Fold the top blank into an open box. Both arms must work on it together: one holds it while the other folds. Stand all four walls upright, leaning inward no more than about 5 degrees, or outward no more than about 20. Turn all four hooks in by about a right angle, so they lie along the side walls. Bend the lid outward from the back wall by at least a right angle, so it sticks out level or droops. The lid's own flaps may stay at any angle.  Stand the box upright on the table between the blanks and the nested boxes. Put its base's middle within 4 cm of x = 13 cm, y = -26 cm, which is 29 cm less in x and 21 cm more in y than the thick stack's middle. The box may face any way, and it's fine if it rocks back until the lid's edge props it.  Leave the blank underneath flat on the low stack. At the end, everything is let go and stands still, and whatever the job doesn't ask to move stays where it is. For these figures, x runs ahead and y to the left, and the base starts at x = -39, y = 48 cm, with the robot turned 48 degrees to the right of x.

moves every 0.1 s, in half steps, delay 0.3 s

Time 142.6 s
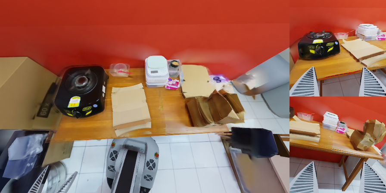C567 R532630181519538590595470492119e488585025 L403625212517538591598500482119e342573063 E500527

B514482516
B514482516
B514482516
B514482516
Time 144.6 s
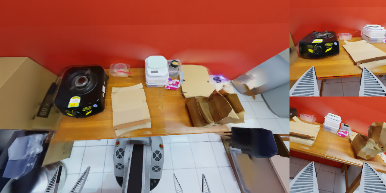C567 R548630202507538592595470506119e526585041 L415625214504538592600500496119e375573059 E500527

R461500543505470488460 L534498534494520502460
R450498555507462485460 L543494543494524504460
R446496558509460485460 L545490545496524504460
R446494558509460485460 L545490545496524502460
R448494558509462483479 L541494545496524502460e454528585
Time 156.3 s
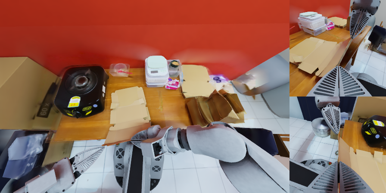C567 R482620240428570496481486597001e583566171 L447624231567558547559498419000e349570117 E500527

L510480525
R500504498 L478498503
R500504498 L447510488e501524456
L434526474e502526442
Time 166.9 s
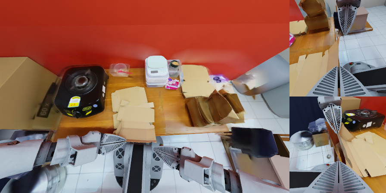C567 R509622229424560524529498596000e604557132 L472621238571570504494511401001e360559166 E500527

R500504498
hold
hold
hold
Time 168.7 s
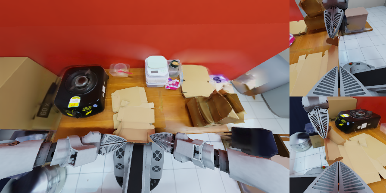C567 R505621243424560524530499595000e601555146 L472621237571570504494511401001e360557166 E500527

R533566516502512502500
R531566516502512502500
R511560487502516504500
R487552461502518504500
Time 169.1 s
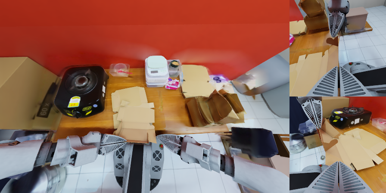C567 R516630242426558532539499592000e603559137 L472621237571570503494511401001e360556167 E500527

R483528463500510504500 Le500488502
R466500494 Le500488502
R445484520 L498494504
R452468535
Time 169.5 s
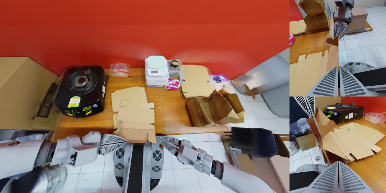C567 R518641239428557541549499587000e604562131 L472621237571570503494511401001e360556166 E500527

R477452552
R495460544
R484470535
R472472534
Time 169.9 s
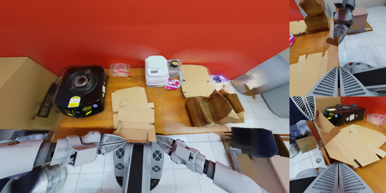C567 R510638243428556541550500587000e603562135 L472621238571570504494511401001e360555167 E500527

R472476528
R479484517
R517504515496508504500
R549518519491516509500
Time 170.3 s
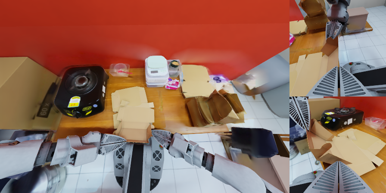C567 R506633249428556541549500587000e602560141 L472621238571570504494511401001e360555167 E500527

R567530517489520509500
R543520509492514507500
R531532510492514507500
R531550514491516509500
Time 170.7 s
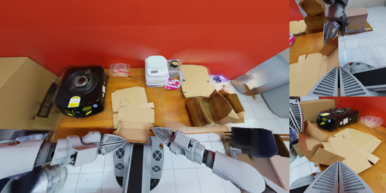C567 R511635252429556544555505583000e602561142 L472621237571570503494511401001e360555167 E500527

R537566514487518511500
R523542510492512507500 Le500490504
R502540494491516509500 Le500488504
R485546481485526513500 L498494504
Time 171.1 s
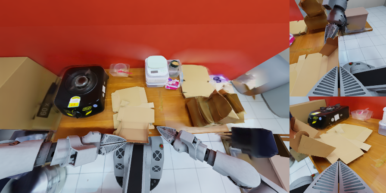C567 R518643254431555547563514576000e602563140 L472621237571570503494511401001e360555167 E500527

R459532483487516509500
R436502500496504504500
R448490508
R473466518
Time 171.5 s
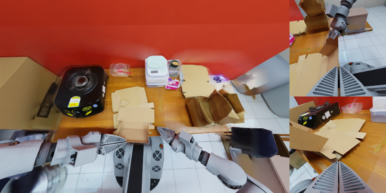C567 R518652253435555552572524565000e602565140 L472621237571570503494511401001e360553167 E500527

R490442531
R494452526
R482466523e495502516
R466472526
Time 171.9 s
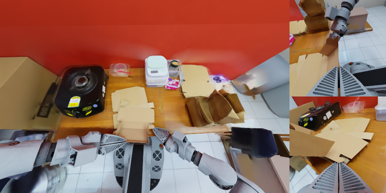C567 R511649254434555551572526564000e601566143 L472621237571570504494511401001e360553167 E500527

R463490517
R466502508
R505496508490512505500
R538492503481524509500
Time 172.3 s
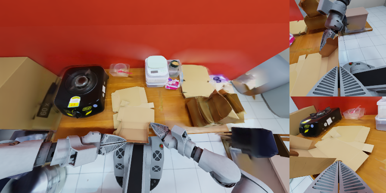C567 R506642259434555552572526564000e600565146 L472621237571570503494511401001e360553167 E500527

R557496508477528510500 L500486500
R557498514477528512500 L500472500
R545500517477528512540 L498456500
R533502518477528510540 L498446502
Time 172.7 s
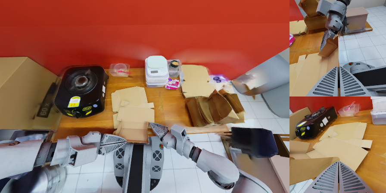C567 R508643259437557553577535554000e600565147 L472621237571570503494511401001e360553167 E500527

R517498513488516505528 L498462502
R511498513488516505505 L498472502
R511500517481524509500 L500472498
R511500519477528512500 L500478500
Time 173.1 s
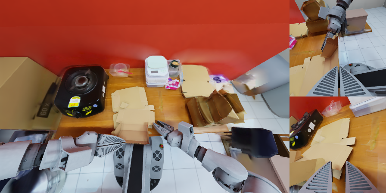C567 R515644261442561554582548533034e600564146 L472614237571570503494511401001e359551167 E500527

R509500519477528512500 L500490500
R507502520477526510500
R505502520479526509500
R505500520479528511500
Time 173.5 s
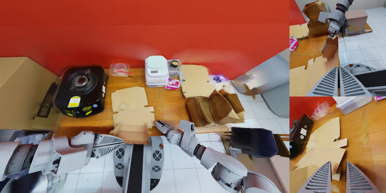C567 R517645263447565554582556513038e599563147 L472609238571570504494511401001e359549167 E500527

R508498524479528511500
R507496520488518505500 Le500488502
R501496514494510502500 Le500488502
R495498510494510504500 L498496504
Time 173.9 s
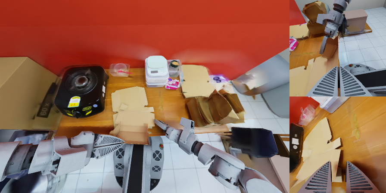C567 R517646264451571551577562487038e598563151 L472609237571570504494511401001e359549167 E500527

R493500509492512505500e494512504
R497502508492514505500e496512504
R494514496490514505500
R496508500494508502500
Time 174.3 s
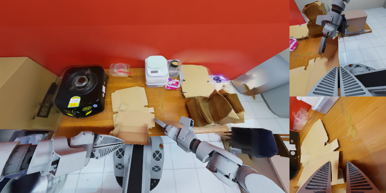C567 R517647265454574549573563475038e597563153 L472608237571570503494511401001e359548167 E500527

hold
R502500504
R504500504
R504500504
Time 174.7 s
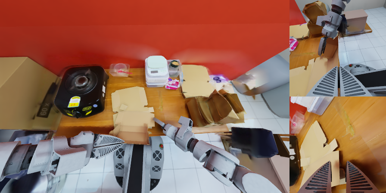C567 R515648266455575549569564466038e596565154 L472608238571570504494511401001e359548167 E500527

R502500504
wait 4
R474504500494500500500
R446510500486500501500
R451486511492498501500
R470458524
R487464521502500500486
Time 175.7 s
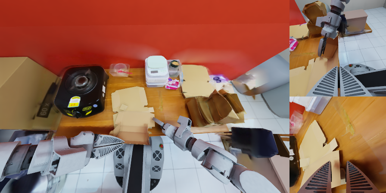C567 R513649266456577547569562463038e595565156 L472609237571570503494511401001e359548167 E500527

R490484507502500500486e494510504
R498504496500498500478e500518494
R505526486498498500487
R505522488500498498484
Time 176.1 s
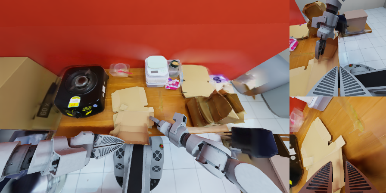C567 R508645269456578545569562462027e592565161 L472609237571570503494511401001e359548167 E500527

R500504496502500500492
hold
hold
hold
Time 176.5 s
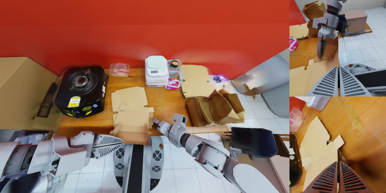C567 R508647268456578545569561462002e592567160 L472608237571570503494511401001e359548167 E500527

hold
hold
R503482516500496496498 L502500500
R506464534501494492498 L504500500
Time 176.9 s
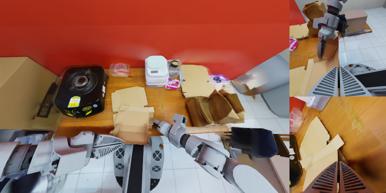C567 R508647267456578545569562462002e592567160 L472608237571570503494511401001e359548167 E500527

R515450541503494488499 L514508495498502500499
R521446539505494486499 L522516493
R532448528505494484499e489486519 L533528490
R539450519505492482499e495488512 L543538485
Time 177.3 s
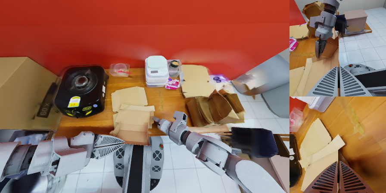C567 R510644271458579544572559463001e591565163 L473609237571570503493511401001e360548167 E500527

R548472499503492484499 L551550479496502500499
R551482488503494484499 L553552476
R545480491503496488499 L545544481
R541488485501496490499 L543546481
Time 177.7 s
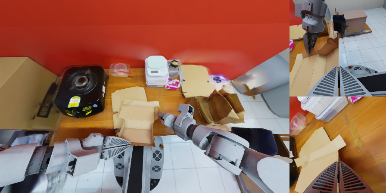C567 R516636276465582545579552467001e589562166 L479612235571570503493511401001e361550169 E500527

R547496477501496488499 L547552481
R550500473503496488499 L551556479498502502499
R533500482501496492499 L533538484
R533506480501498492499 L533536486
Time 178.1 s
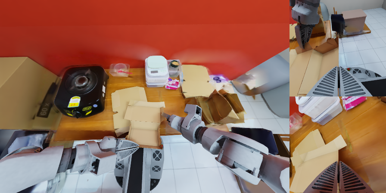C567 R526634273472585545585544471001e592560163 L489622231572570501492509401001e365555174 E500527

R540510473501498492499 L539548485
R548514467501498490499 L547556479498502500499
R546518467501498490499 L545554479
R538518469501496492499 L539548485
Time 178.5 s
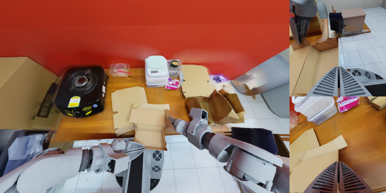C567 R533634268476586546588539473001e595559158 L497631228571570500491509401001e369560177 E500527

R530518472500498494499 L531538488
R519514479 L520526493
R515514483500498496499 L516524495
R515512485 L514524497
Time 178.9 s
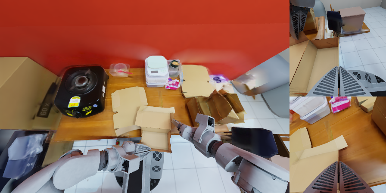C567 R542637263481586547591534475001e598559152 L505640224571570499490508401001e373566180 E500527

R513512485 L512522497
R511512487500498498499 L510518499
R507510487 L506516500498500502499
R505508490498500496499 L504512502
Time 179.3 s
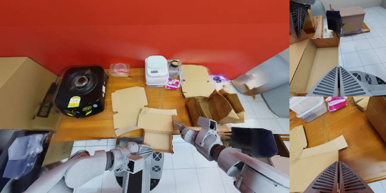C567 R545639260482586547591532475001e600560149 L509644223571570499490508401001e375569181 E500527

R505508492 L504512502
R504510494 L502512500
R504510494 L502514500
R504508494 L502512502
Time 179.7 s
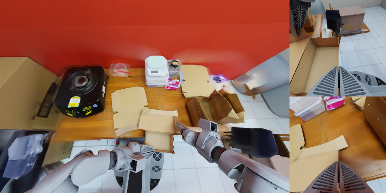C567 R546641259484587547592531476001e600560147 L510647222571570498490507401001e377571182 E500527

R504504498 L502508502
L500504504
L500504504
L500504504
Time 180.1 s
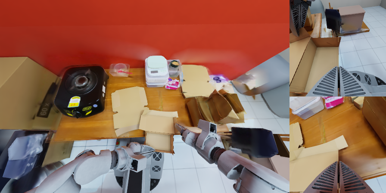C567 R547642258484587546592530475001e600560147 L511648222571571498490507401001e378571182 E500527

L500504502
hold
hold
hold
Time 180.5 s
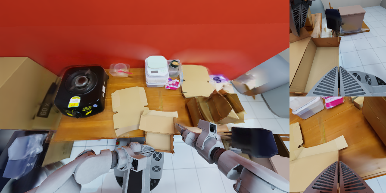C567 R547642258484587546592530476001e600560147 L511648222571571498490507401001e378571182 E500527

hold
R500500500502500500526
R500500500502498500526
R500500500500500500519
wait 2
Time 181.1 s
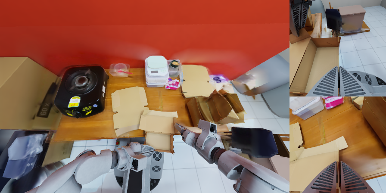C567 R547642258484587547592530476015e601560147 L511649222571571498490507401001e378572182 E500527

hold
hold
R503474486
R510448471
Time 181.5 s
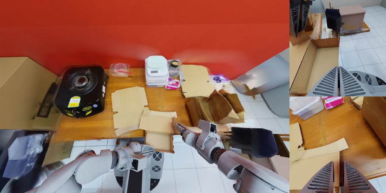C567 R547642258484587547592530476025e601560146 L511649222571571498490507401001e378572182 E500527

R514432469
R516428471 L510500501
R516428469 L520500501496500500499
R514436475 L520500501
R513448481 L542498503496498500499
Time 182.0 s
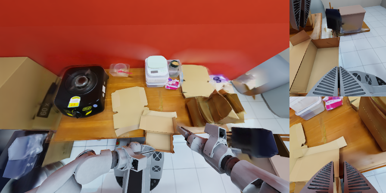C567 R549634252484587546592530475025e603558142 L511649222571571498490507401001e378572183 E500527

R509458483 L564498502494496500499
R505472492 L550496501
R502486498 L547496515496494498499
R500494500 L554498530496490500499
